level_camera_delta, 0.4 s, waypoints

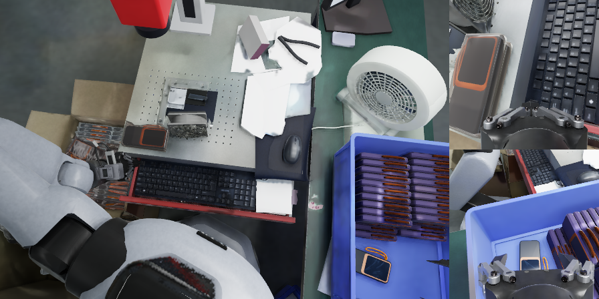R 482 747 -100, -53 82 21, 37 0 93, 87. L -294 965 247, 30 88 37, 10 36 -93, 0. Camera 937, 0 96 29, 100 0 0

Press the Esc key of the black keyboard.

R500500500500500500501 L501505502500501501500
